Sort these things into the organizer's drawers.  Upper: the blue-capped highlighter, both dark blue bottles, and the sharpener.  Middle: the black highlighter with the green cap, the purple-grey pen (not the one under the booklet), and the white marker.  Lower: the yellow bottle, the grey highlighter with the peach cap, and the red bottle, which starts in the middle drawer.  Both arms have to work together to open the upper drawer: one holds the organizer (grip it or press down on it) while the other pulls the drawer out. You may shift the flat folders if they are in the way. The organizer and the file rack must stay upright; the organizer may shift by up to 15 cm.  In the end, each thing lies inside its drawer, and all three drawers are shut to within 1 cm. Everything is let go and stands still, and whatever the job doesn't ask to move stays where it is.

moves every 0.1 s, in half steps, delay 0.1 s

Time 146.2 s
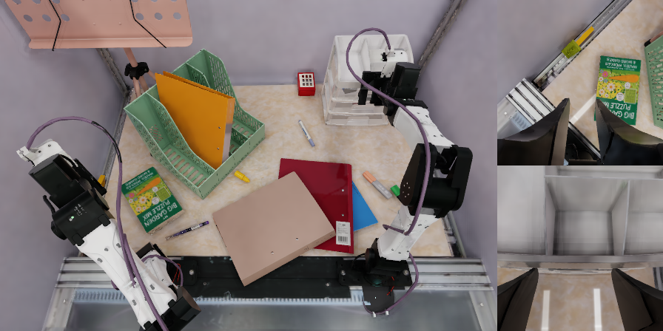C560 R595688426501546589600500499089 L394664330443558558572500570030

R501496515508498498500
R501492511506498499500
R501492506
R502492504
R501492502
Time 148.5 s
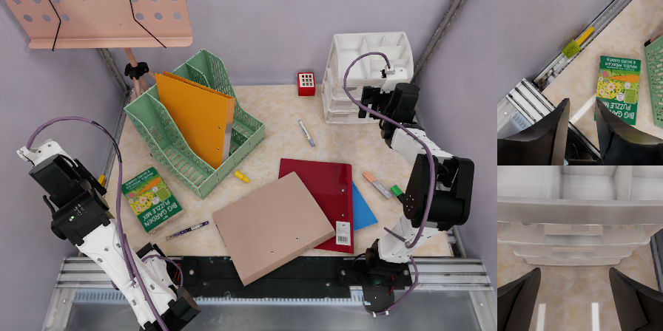C560 R595694418500535594600498500074 L394664330443558558572500570030

R493594456509504504482
R492592463509504504483
R492600466506504504488
R492592468498504505500
R493580470496504506500
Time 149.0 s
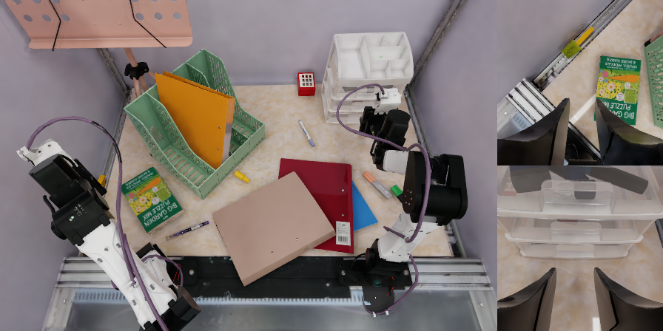C560 R594706413501525597600498500046 L394664330443558558572500570030

R495566473496504506500
R495570473494504505500
R494582467489504505500
R493580465485504506500
R495574464485504506500
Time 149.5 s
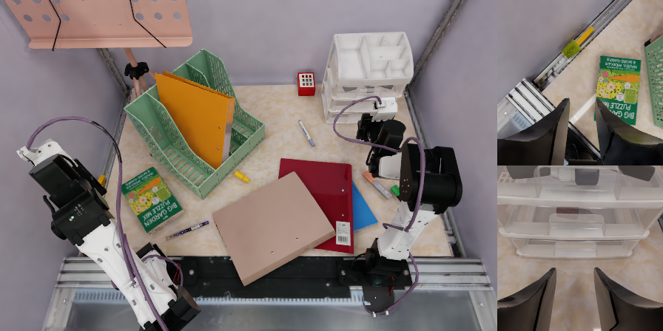C560 R594711413501519598600498499046 L394664330443558558572500570030

R494570467485504506500
R496574466485504506500
R494582463483504506500
R494576463481504507500
R492566463481504507500
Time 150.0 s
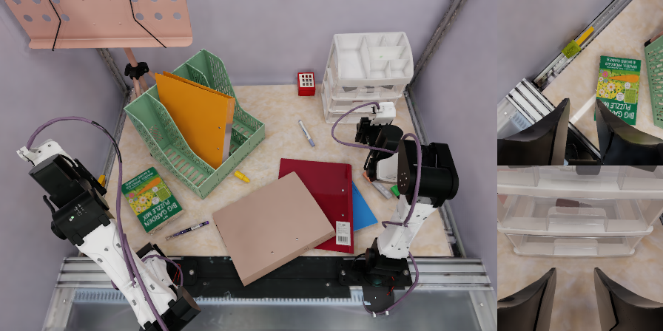C560 R593714413501516599600497499046 L394664330443558558572500570030

R493556465480504506500
R495556464480504506500
R495562464479504507500
R495562464479504507500
R497556468480504506500
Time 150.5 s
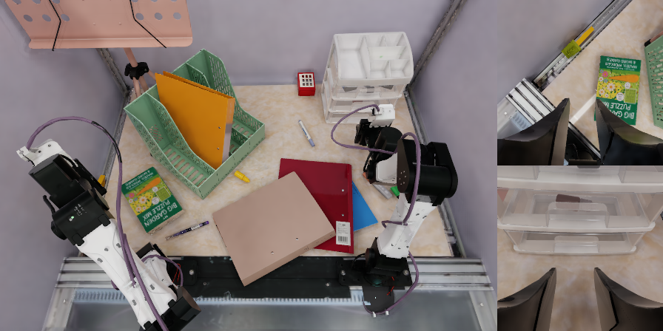C560 R593716412501516599600498499046 L394664330443558558572500570030

R501540479484504504500
R501528488488502502500
R499518494492502502500
R498510496
hold
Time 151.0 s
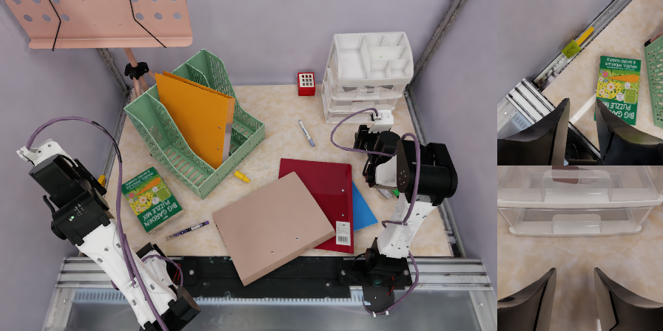C560 R593721409503524597600500497046 L394664330443558558572500570030

hold
hold
hold
hold
hold
hold
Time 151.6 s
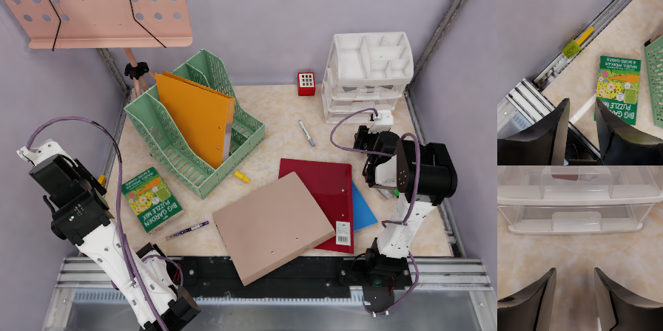C560 R593722409503525597600501497046 L394664330443558558572500570030

hold
R502506530
R502514555504498498500
R503510559
R504498570508498498500
R505486567512498498500
R504486570512498498500
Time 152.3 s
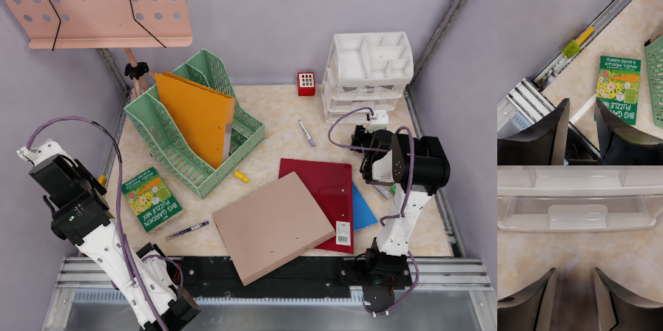C560 R593729414502528596600501498046 L394664330443558558572500570030

R502490555510498497500
R501482549511498499500
R501472546512498498500
R504472547512498498500
R502472544512498498500
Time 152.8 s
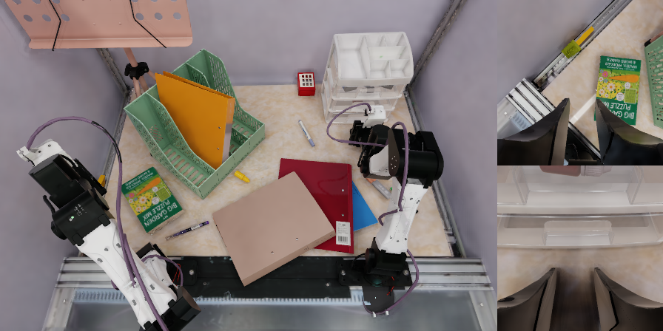C560 R593731421502526596600501498046 L394664330443558558572500570030

R501472542512498498500
R500472540512498498500
R501472542512498498500
R501472538511498499500
R500472531511498499500
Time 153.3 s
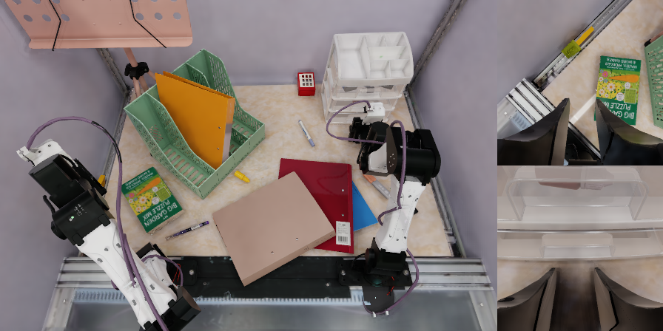C560 R593731425501524597600500498046 L394664330443558558572500570030

R501472524508498498500
R500472522508498498500
R500472522508498498500
R500472522508498498500
R499476521508498498500
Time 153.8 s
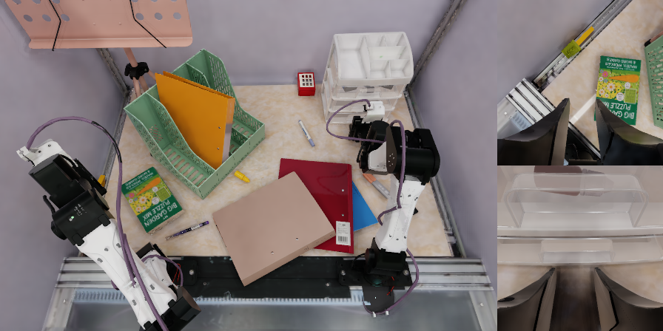C560 R594730426501523597600500498046 L394664330443558558572500570030

R499484512
R500494504
R500498500
hold
R501506502500500500508
R499514503498500501508
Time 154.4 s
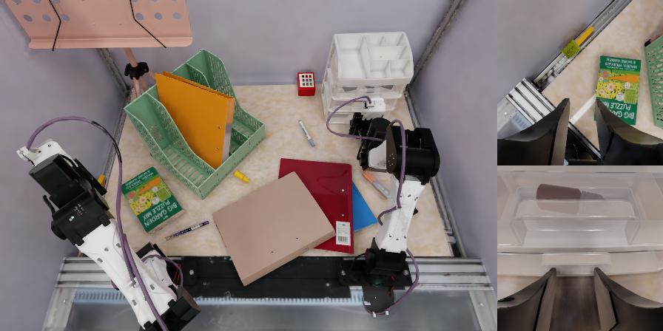C560 R594728428501521598600500499047 L394664330443558558572500570030

R500512504500500500511
R499506507500500500506
R501500506
R500498504
R500498504
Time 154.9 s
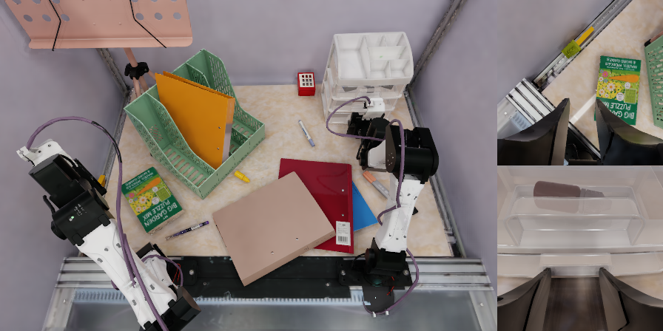C560 R594729429502521598600500498059 L394664330443558558572500570030

R498498505
R500498504502500499520
R500498504502500499520
R498498505502500499517
R498500505502500499517
R498498505502500499517
R502498490500500500517
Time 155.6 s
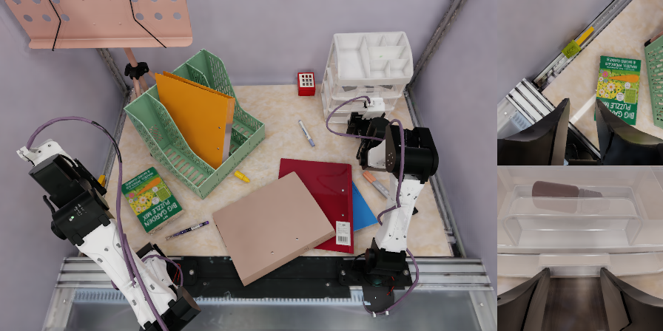C560 R594729430502521598600500498062 L394664330443558558572500570030

R508498476500502500517
R507500447500502500517
R505500427500502500517
R504500421500500500517
R504498426496500502517
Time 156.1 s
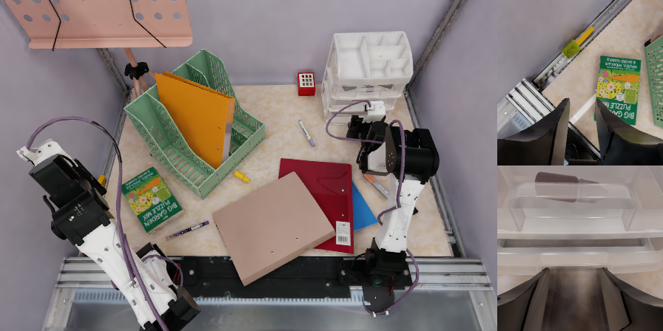C560 R594729425502519598600499498062 L394664330443558558572500570030

R503498436496500502517
R500498439496498502517
R500498444496498502517
R501498450498498501517
R499498454498498501517
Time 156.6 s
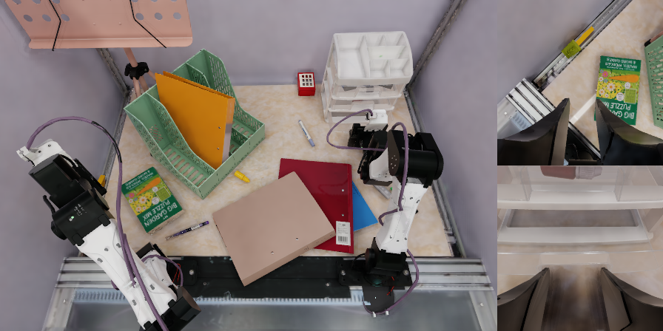C560 R594729418503519598600499497062 L394664330443558558572500570030

R500498460496498502517
R500498462496498502517
R500498460496498500517
R500498457496498500517
R500498462496498502517
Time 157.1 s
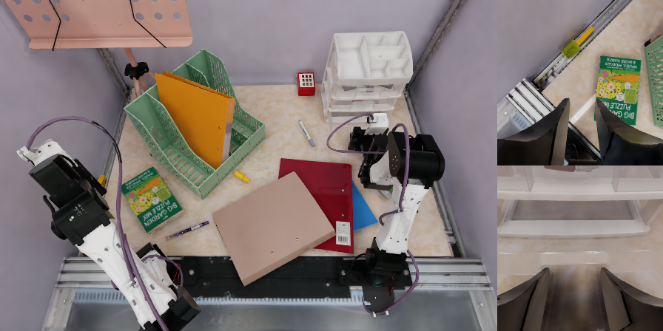C560 R594729414503519598600499497062 L394664330443558558572500570030

R500498469496496502517
R500496473496496502517
R500496473496496502517
R501496475496498502517
R501496475496498502486
R501498479498498501486
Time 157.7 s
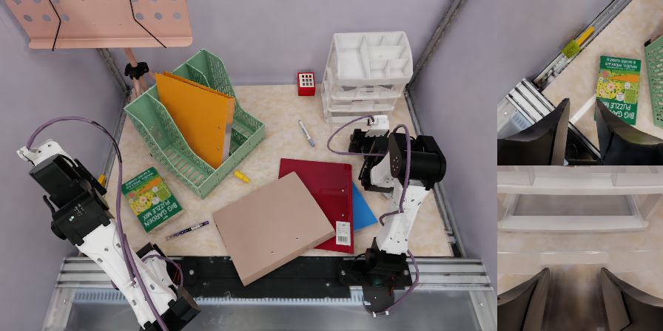C560 R594729412503519598600500497062 L394664330443558558572500570030

R501496488500498500487
R505498497
R509498500
R500500500500500500500
R500500500
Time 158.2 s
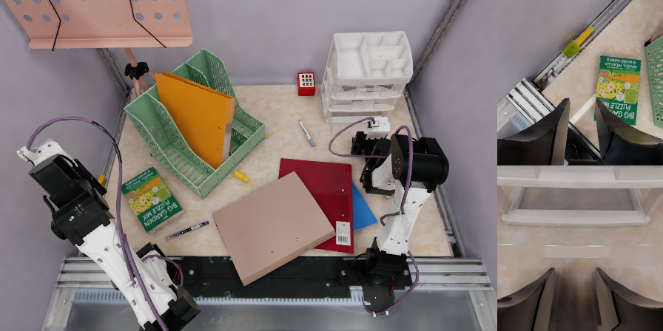C560 R593729410501520598600500499049 L394664330443558558572500570030

hold
hold
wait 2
R501500488
R501500475496502500500
R509494469496500500500
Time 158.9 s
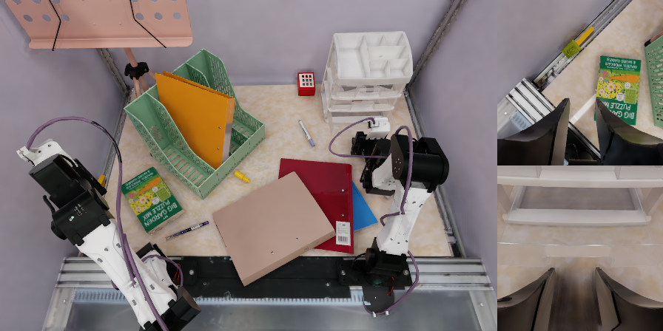C560 R593729409500521598600500500049 L394664330443558558572500570030

R517484471496498497500
R536470477496490493500
R546464476494480488500
R540456473489470483500
R524456472487460480500
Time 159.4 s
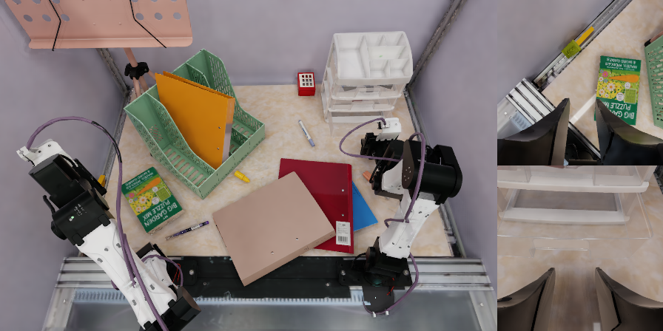C560 R600722404499521598600497502049 L394664330443558558572500570030

R488458472482450478500
R465462475477444478500
R447462480475442477495
R441464481473442478495
R442474487469442480493
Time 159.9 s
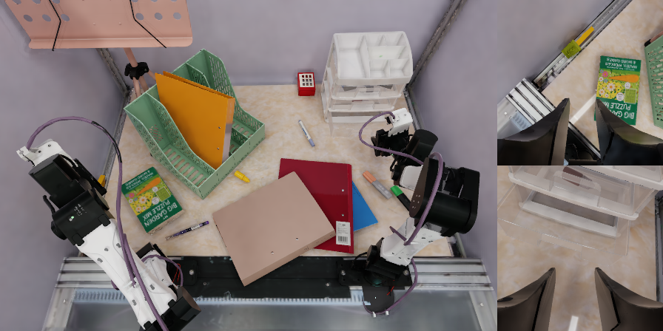C560 R600709399479528593595484527047 L394664330443558558572500570030

R444482493466442482500
R450488503464442483494
R455490509462442483500
R457506518462440483495
R461530520457440486500
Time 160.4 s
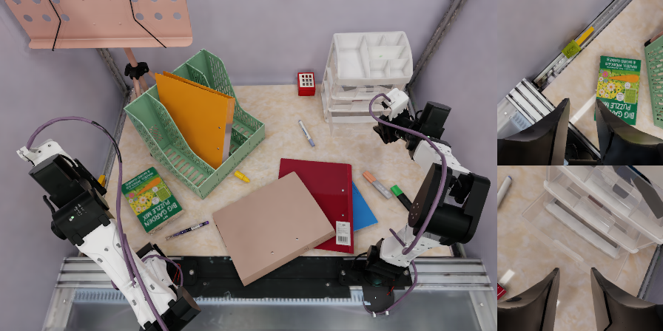C560 R597697402459543581580474554038 L394664330443558558572500570030

R462560517455440487500
R461574516456440489500
R458590510461442489500
R457596504464446491500
R459586494468454494500
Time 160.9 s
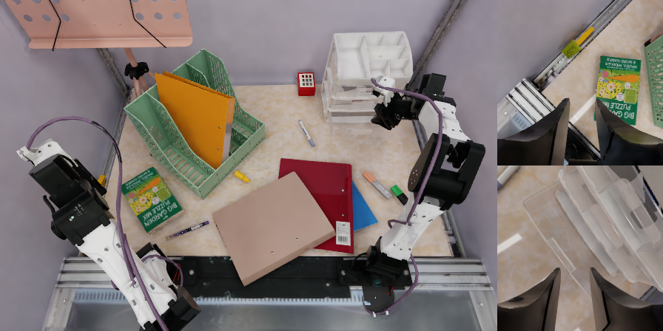C560 R596703411445561557556477579036 L394664330443558558572500570030

R463576490474462498500
R468562490478472500500
R470554491482478500500
R472550494483482502500
R473546496485484501500
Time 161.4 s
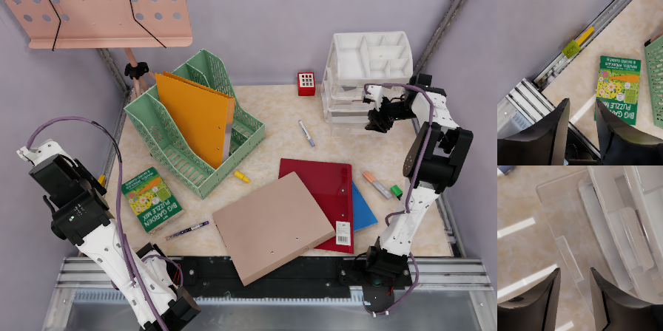C560 R593713412439568540541483590036 L394664330443558558572500570030

R476544497485486501500
R478542496485488501500
R478542496485490501500
R479542495485490501500
R479538495485492501500
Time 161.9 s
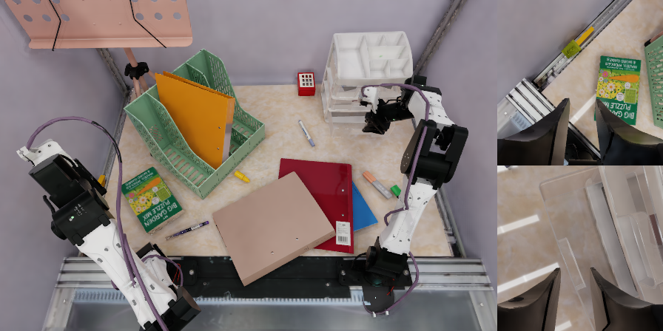C560 R592716412437569535536485592036 L394664330443558558572500570030

R482532496487492500500
R483528493488494502500
R483524493488494502500
R483526493488496502500
R483526493488496502500
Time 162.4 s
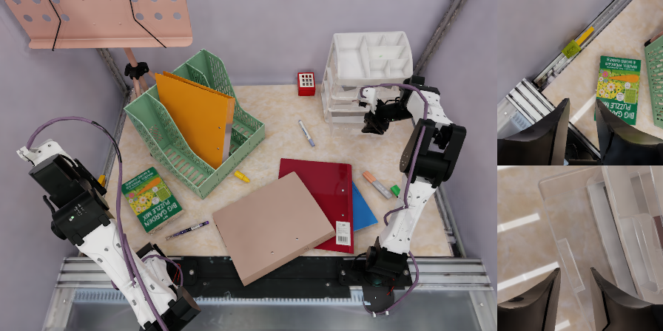C560 R591718413437570534534486593036 L394664330443558558572500570030

R483524493489496501500
R489516492492498502500
R496504497
R503496501
R504496503
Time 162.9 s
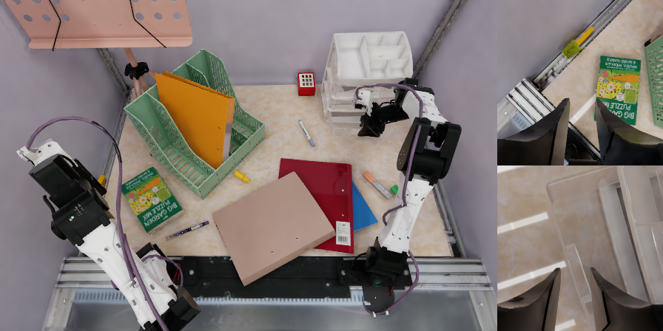C560 R589721412436571529532491594036 L394664330443558558572500570030

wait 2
R508500489
R512498476
R508500455
R505498436
R505486436
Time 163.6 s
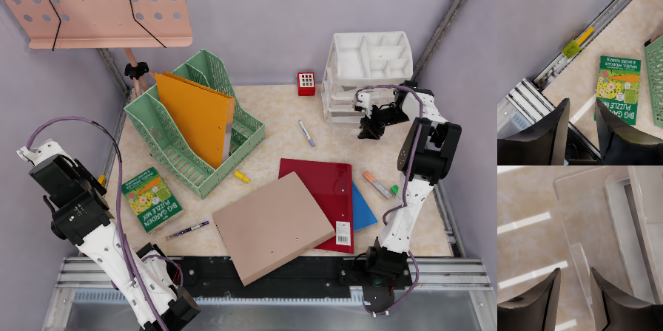C560 R589723409435571528532492595036 L394664330443558558572500570030

R507484452
R507486461
R507486465
R505488461
R505486461
